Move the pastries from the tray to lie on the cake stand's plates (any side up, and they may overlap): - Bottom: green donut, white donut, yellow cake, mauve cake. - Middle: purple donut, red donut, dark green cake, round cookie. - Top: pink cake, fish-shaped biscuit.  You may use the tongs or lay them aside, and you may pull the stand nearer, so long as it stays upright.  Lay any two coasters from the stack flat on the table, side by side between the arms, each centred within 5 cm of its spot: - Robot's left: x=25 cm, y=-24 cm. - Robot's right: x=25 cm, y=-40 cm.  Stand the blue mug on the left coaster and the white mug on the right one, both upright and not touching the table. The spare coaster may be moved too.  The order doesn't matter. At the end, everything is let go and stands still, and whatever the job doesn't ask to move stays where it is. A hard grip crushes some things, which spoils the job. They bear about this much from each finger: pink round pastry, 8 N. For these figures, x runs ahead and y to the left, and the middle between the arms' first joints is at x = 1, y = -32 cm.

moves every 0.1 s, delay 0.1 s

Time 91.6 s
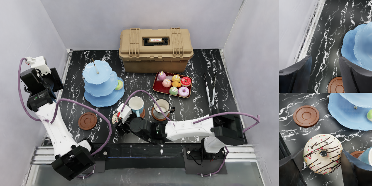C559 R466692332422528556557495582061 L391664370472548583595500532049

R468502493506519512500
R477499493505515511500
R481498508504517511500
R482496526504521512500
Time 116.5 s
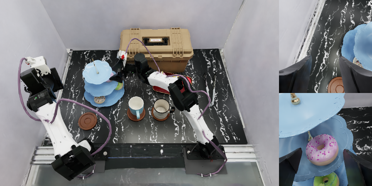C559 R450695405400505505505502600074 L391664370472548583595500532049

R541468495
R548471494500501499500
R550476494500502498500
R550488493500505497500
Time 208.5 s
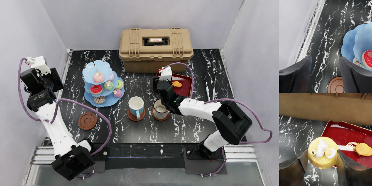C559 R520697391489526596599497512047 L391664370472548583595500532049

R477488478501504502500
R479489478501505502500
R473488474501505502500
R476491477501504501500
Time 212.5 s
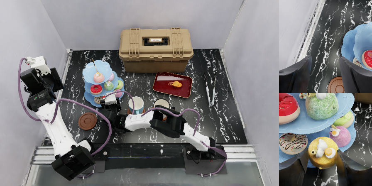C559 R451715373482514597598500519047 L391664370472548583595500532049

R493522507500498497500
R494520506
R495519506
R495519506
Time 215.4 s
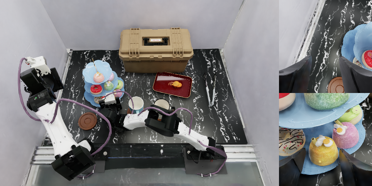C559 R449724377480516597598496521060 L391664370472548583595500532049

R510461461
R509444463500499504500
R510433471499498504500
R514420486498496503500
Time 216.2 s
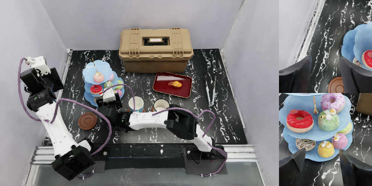C559 R453693366471518594596500529060 L391664370472548583595500532049

R552487518497492496500
R545501514497492496500
R529505507498492497500
R528500507500492500500
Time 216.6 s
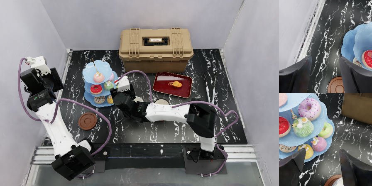C559 R470690374469524592594497533060 L391664370472548583595500532049

R529492509501493503500
R537489512502493504500
R529483511502495506500
R528484511503494506500
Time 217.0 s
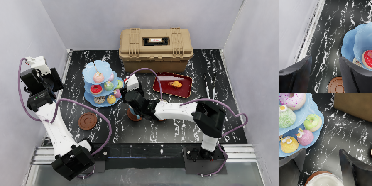C559 R481695378466529590593495537060 L391664370472548583595500532049

R528488510503493505500
R535494511502493503500
R529491510502494503500
R528488511503494504500
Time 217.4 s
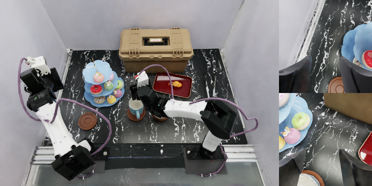C559 R492697383464530588592496539060 L391664370472548583595500532049

R528489510503493505500
R534493511503492504500
R528491509503493504500
R527490510504493504500
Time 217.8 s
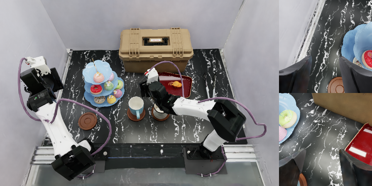C559 R504698388462532587591498541060 L391664370472548583595500532049

R525490509504492503500
R531493510504491503500
R526491509504493503500
R526491509505492503500
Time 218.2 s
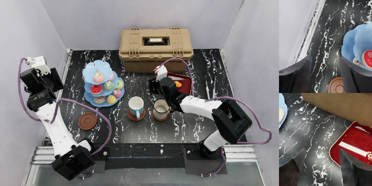C559 R515701393460533585591499542060 L391664370472548583595500532049

R524491508505491503500
R529494509505490502500
R525492508505492502500
R524494508505491502500
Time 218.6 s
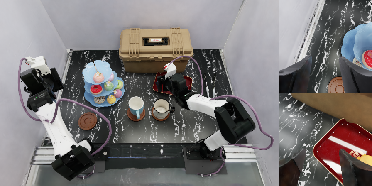C559 R526703398458535584590501544060 L391664370472548583595500532049

R521497507505488501500
R526502509505487501500
R522503507505490500500
R518511506503489500500
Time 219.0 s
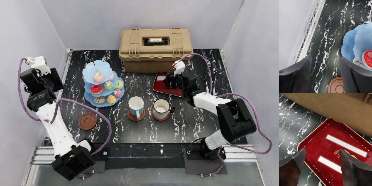C559 R537704402455534582588502548060 L391664370472548583595500532049

R512515503502487499500
R512515504502487499500
R515512505503489499500
R510506504504490500500
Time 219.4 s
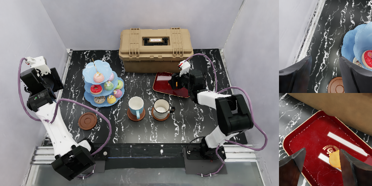C559 R544711405450537578585504553060 L391664370472548583595500532049

R501498502506490500500
R499496502506491500495
R499494503506492500495
R501495504506493500500
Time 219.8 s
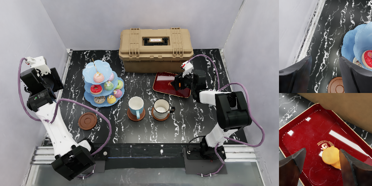C559 R547714405446538575582504557058 L391664370472548583595500532049

R503495505506494500500
R502494506506494500500
R501493507506494500500
R501492507507494500500
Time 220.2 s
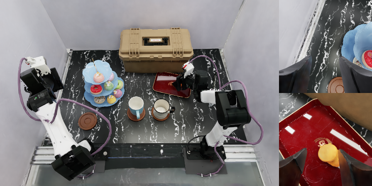C559 R549717405444539573581505559056 L391664370472548583595500532049

R499490506507495500500
R497489505507496500500
R496487504507496500500
R496488504506496500500
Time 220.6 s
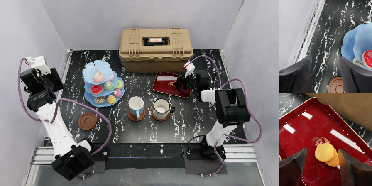C559 R551718406443539573580505560056 L391664370472548583595500532049

R496488504506496500500
R496488504506497500500
R497489504505497500500
R498492503504498500500
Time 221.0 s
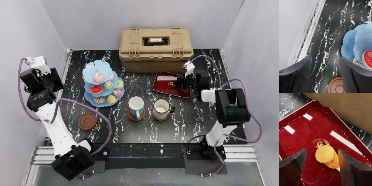C559 R550716407442537572579504562056 L391664370472548583595500532049

R499494502
R500497500
hold
hold
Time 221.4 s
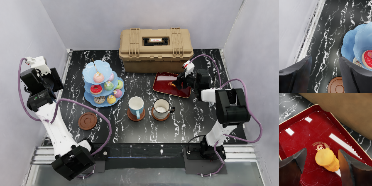C559 R549715407440534572577502563056 L391664370472548583595500532049

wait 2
R500510499
R500517499
R500519499
R500527497
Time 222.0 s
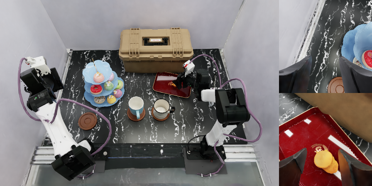C559 R549714408440532573577500563056 L391664370472548583595500532049

R500527495497500500500
R500526495
R500524494
R500519494
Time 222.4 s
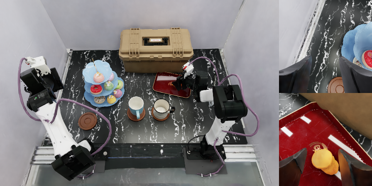C559 R549719409440533573577501563056 L391664370472548583595500532049

R500518494
R500518494
R500521493497500499500
R500523492496500499500
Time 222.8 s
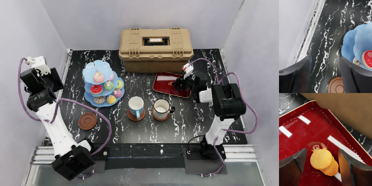C559 R549721409440532573577500563056 L391664370472548583595500532049

R500519492496500500500
R500516493497501500500
R500513493497501500500
R500513493496501500500
